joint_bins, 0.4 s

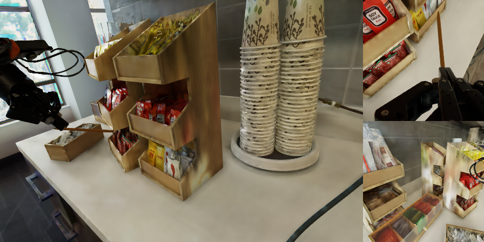R joints 18 -50 9 -169 -40 119 -76, 325 -4 178, 35 -56 -75, -85 -52 -1, 4. Camera 205 -518 329, 66 64 -38, 66 -75 -12

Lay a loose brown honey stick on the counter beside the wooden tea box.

117 157 125 117 103 162 156 0
